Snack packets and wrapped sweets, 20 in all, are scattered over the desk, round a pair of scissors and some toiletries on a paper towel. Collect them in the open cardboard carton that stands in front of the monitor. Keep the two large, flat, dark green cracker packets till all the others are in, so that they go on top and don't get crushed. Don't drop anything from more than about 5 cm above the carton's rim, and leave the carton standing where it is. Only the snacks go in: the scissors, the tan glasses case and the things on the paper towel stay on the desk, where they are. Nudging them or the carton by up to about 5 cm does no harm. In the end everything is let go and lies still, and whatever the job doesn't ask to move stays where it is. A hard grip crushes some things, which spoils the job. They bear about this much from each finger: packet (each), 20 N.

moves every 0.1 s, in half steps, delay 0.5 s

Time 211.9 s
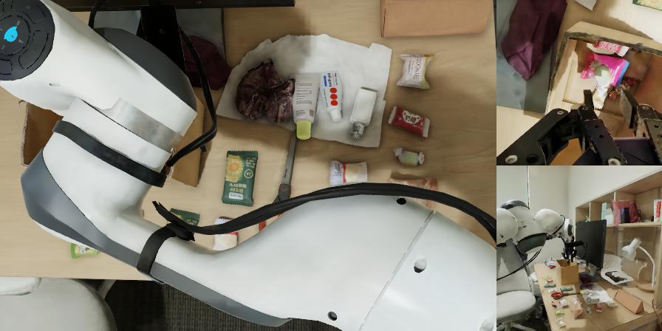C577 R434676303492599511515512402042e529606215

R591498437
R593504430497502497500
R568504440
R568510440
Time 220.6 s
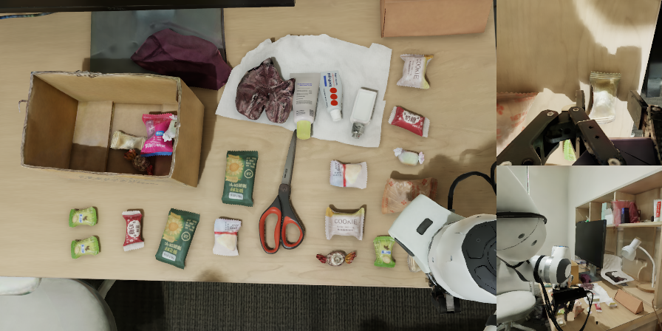C577 R539715248500600498505498400047e610591175

R496502495
R498500494
R500498497
R502498496
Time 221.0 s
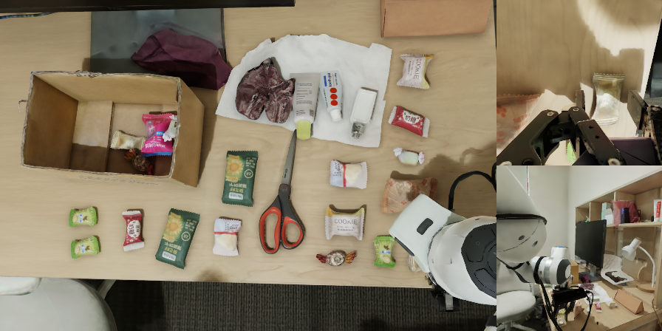C577 R539716249500600500504500400047e610591175

hold
R504498499
R504498499
R504498499
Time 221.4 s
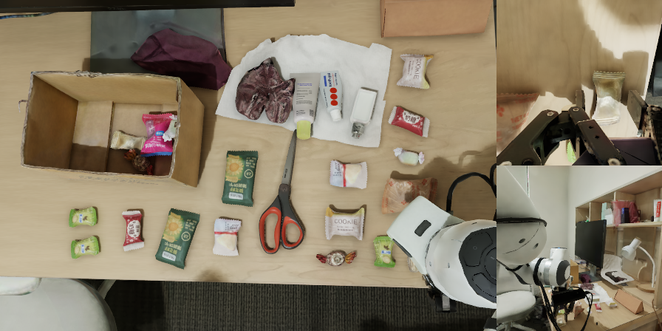C577 R538717249500600500503500400047e611592176

R504498499
R504498499
R504498499
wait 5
R501498502499500498483
R501498502499500498483
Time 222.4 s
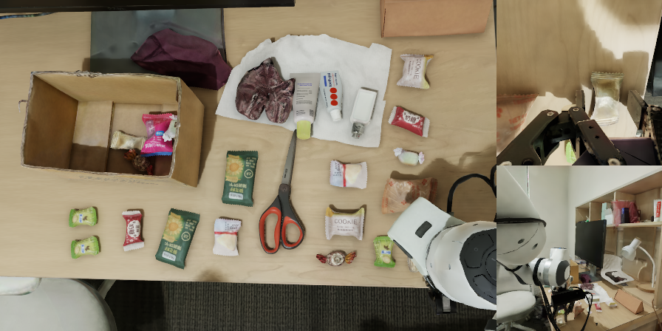C577 R538717249499600500503500400047e611592175

R501498502499500498486
hold
hold
hold
R497488500
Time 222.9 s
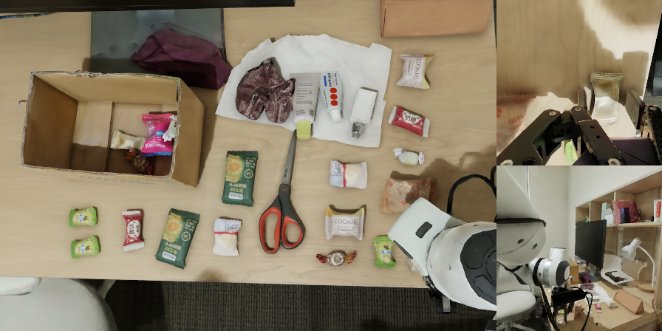C577 R538717249500600500503500400034e611592175

R496478501
R491454502
R490436503
R475418507
R460408511499498498500
R446402515
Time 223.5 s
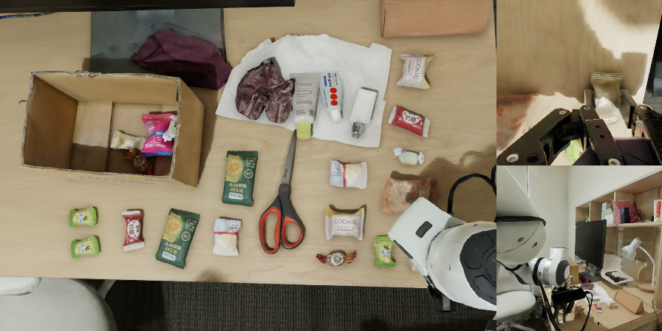C577 R537715249499600501503501400031e610590175

R438400522500498500500
R436398529503498500500
R434398536
R433400538503502500500
